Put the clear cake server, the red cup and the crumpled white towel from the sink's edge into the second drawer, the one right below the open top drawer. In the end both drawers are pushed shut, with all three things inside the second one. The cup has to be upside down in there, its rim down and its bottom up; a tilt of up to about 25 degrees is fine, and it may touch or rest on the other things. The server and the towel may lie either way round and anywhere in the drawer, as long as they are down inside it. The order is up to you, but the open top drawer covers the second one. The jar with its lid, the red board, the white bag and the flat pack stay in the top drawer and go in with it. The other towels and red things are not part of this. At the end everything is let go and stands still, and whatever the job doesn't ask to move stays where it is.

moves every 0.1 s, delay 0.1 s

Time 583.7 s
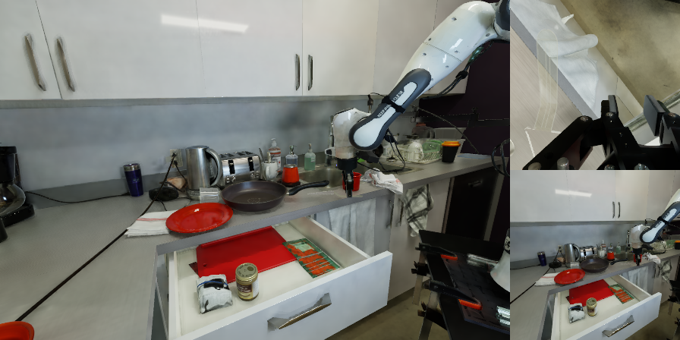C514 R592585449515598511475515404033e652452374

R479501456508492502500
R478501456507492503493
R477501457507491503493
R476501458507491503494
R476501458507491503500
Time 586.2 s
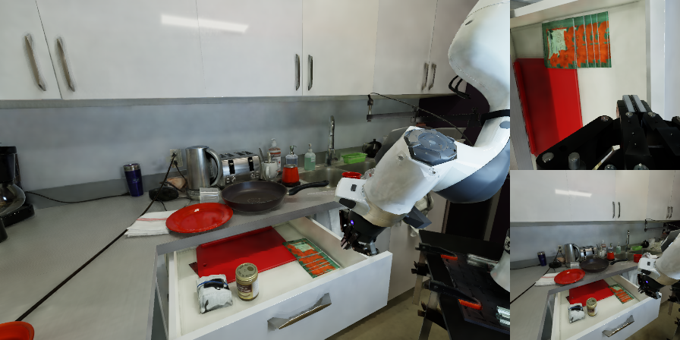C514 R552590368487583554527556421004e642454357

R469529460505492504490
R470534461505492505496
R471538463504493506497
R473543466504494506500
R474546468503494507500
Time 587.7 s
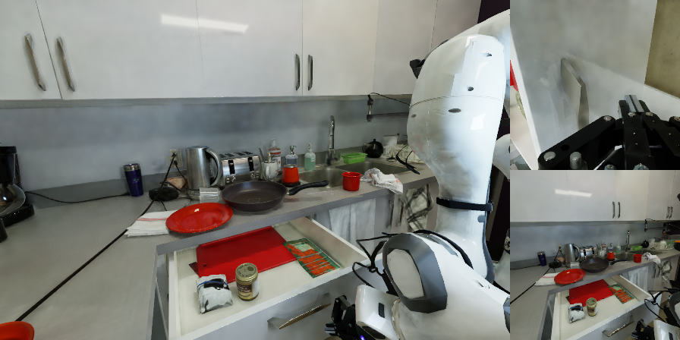C514 R535630347457569558527571435000e604481348

R486557511
R483552519
R484543521
R486532520
R488523517498501498500
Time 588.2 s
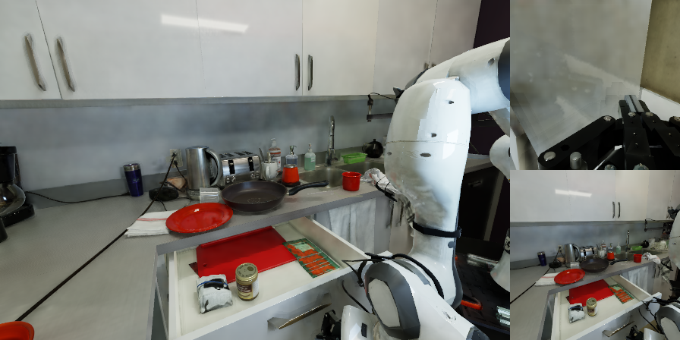C514 R531644354456567560526573437000e596492348

R489517517497501498500
R490513518497500498500
R485511532
R481511545
R477510557
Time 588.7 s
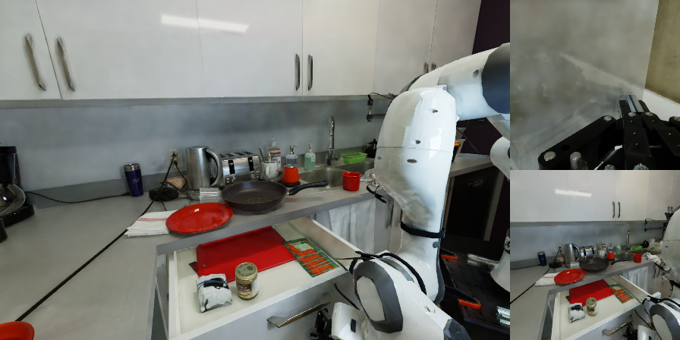C514 R528646359456569557527571435000e595494352

R474509565
R473509568
R473509569501502498500
R473509568502502498500
R473509568502501498500
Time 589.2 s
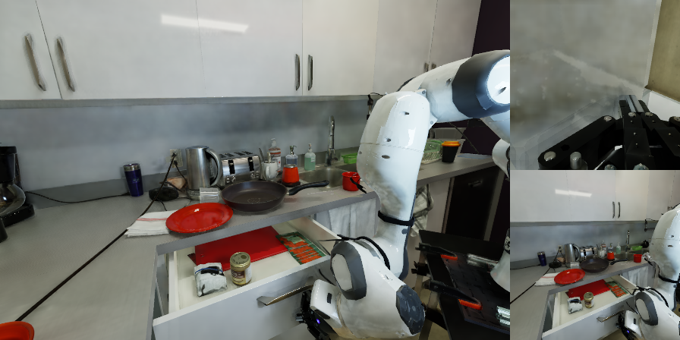C514 R521646374456570556527570434000e594495359

R474509566502501498500
R474509566
R474509566
R474509566
R474509567
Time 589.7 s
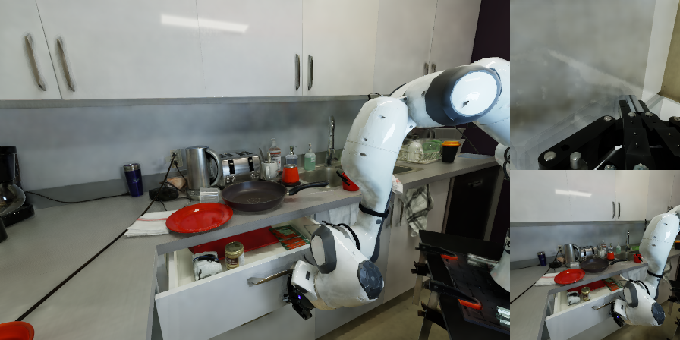C514 R514646391457570556527570433000e593498367

R474509567
R474510567
R474510568
R473510568
R474510568
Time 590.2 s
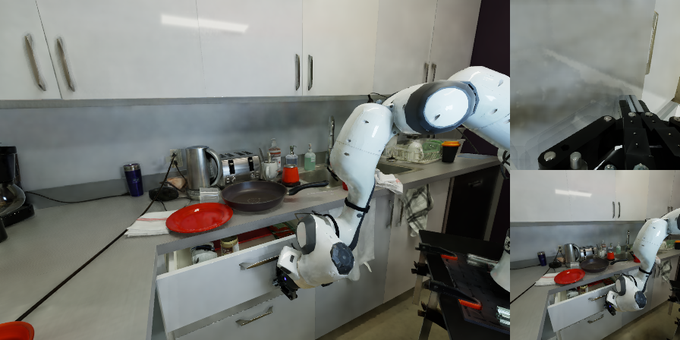C514 R507646410457571556527569433000e593503376

R473510568
R474510566
R476510561
R479510554
R482510547
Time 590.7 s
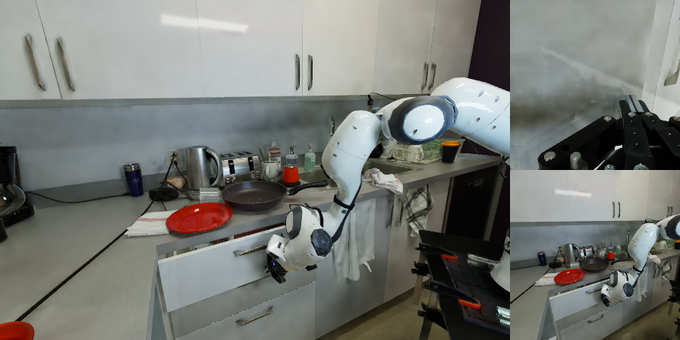C514 R500646426457570557527570434000e593509382

R485510540
R488510534
R490510529
R492510524
R492510523
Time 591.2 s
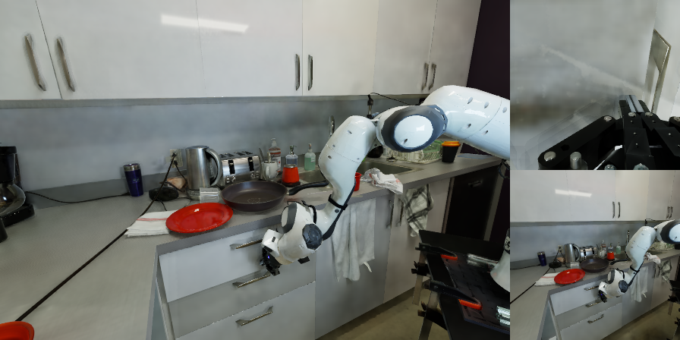C514 R497646433456569558527571435000e593513386

R493510522
R493510522
R493510522
R494510520
R495510517
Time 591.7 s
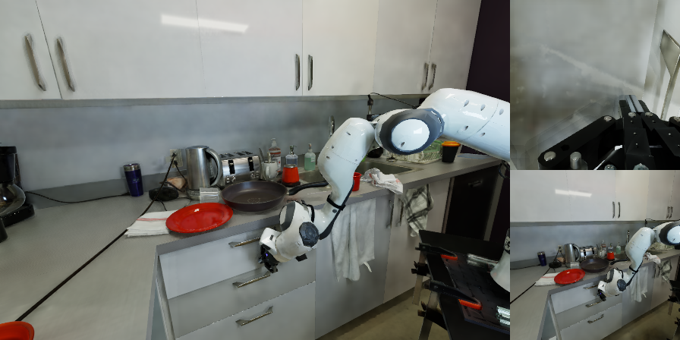C514 R496646436457569558527571435000e593515387

R496510515
R496510513
R497509512
R498507510
R498504508
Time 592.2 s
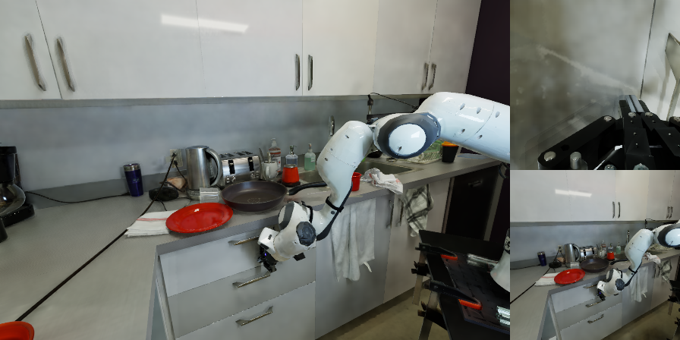C514 R495648437458570557528570434000e593517388

R498502508
R498500508
R498499508
R498498508
R498498508
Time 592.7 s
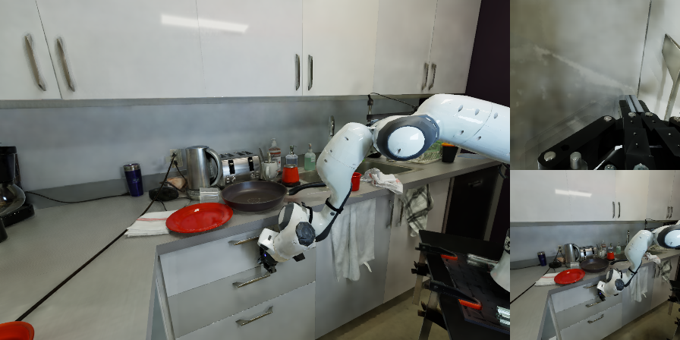C514 R495649437458571557528569434000e593518388

R498498508
R498498508
R498498508
R498498508
R503500494
R507502481
R507502480
R508508473501501501514
R508513467501500501511
R509515465500500501509
R507512468
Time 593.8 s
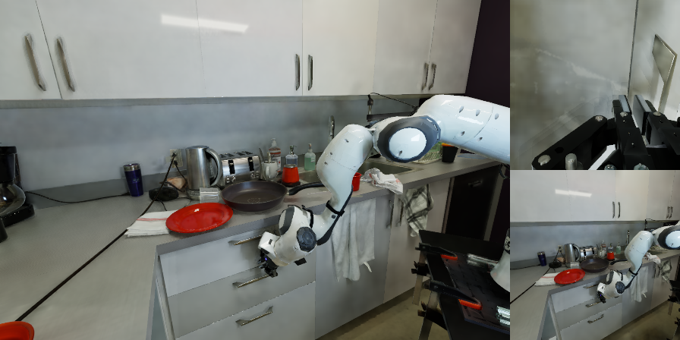C514 R497653433459570558527570434012e592519387

R505511475500499501516
R503510480500499501517
R502509484500499501515
R500509485499499502505
R497509485
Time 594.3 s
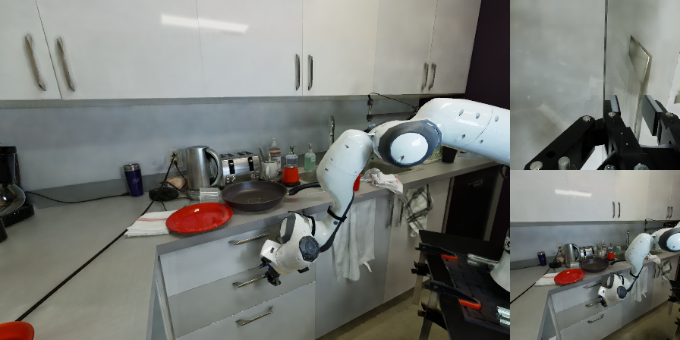C514 R498657432460570559528570435029e591522385

R496510485
R496510485
R497508485
R497505484
R497502484
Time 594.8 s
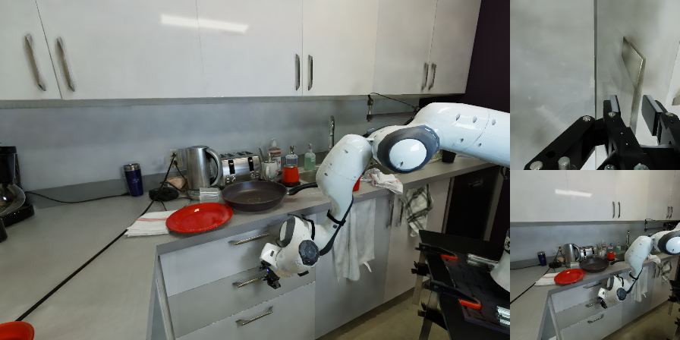C514 R497660432459570559528571435029e591525385

R498500485
R498500485
R499500485
R500500487
R502500491
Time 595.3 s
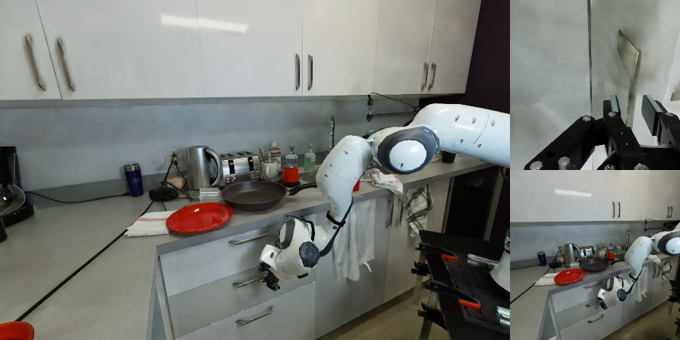C514 R496660429457570558527571434029e591525385

R504500495
R504499498
R504498500
R502497501
R501496501
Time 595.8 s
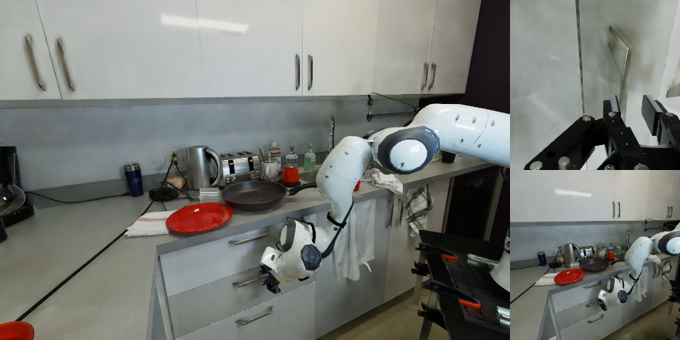C514 R497661428457570557527570434029e590525385

R501496501
R501496500
R501497500
hold
hold
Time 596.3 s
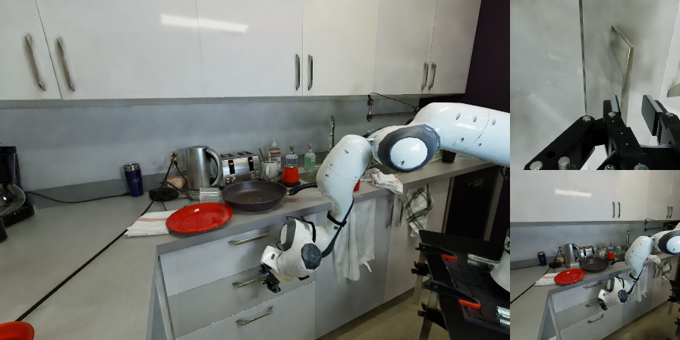C514 R497660428457570557527570434029e591524385

hold
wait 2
R495508507
R490515513
R488519516
R486523516
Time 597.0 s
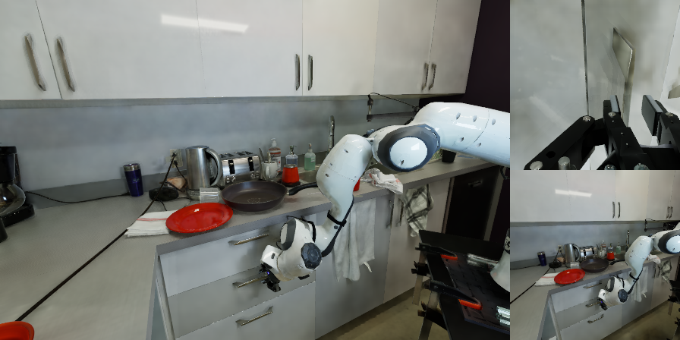C514 R496660430458569558526571435029e591526385

R486523512
R487522508
R488518503499500499494
R489515501498499499494
R490512499498499499488
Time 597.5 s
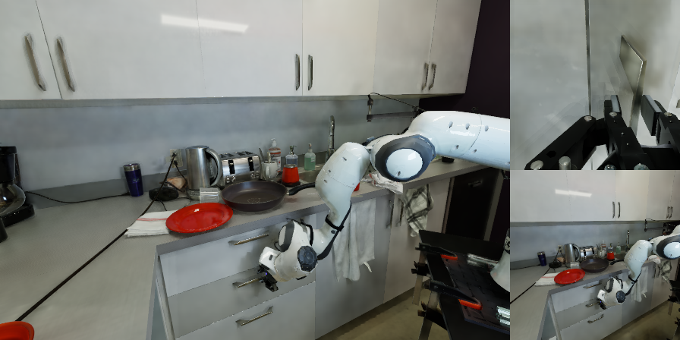C514 R495664433458569559527572436023e591531387

R491510500498500500492
R492509500498500500488
R491507503498500500494
R491506503498500500486
R491504503499499500490
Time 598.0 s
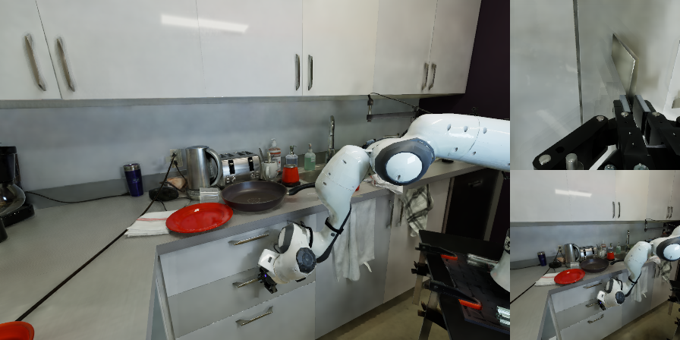C514 R495666433459570558527570434011e591533387

R494504496500499501490
R497504489500499501490
R503504475
R509504461
R514504448
R520504435
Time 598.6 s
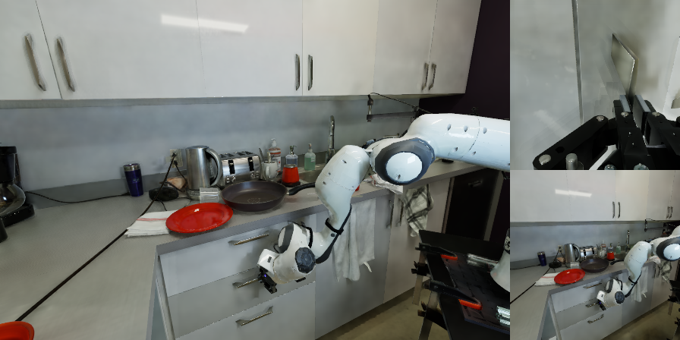C514 R496666430460569560526572435011e590531385

R524504425
R526504421497497500490
R521504433497497500490
R521504433497496501490
R521505433497496501490
